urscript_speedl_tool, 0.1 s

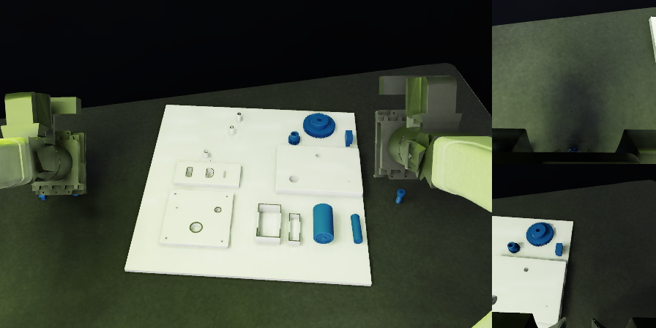R 231 632 550, 0 66 75, 100 0 1, 31. L -302 698 559, -1 76 65, 100 0 2, 31. Camera 717, 0 75 66, 100 0 0

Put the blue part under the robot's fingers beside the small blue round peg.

speedl(in_tool([0.045, -0.100, 0.069, 0.17, -0.06, -0.18]), a=5) # right
rq_move(149) # right
speedl(in_tool([0.000, 0.000, 0.000, 0.00, 0.00, 0.00]), a=5) # left
rq_move(147) # left
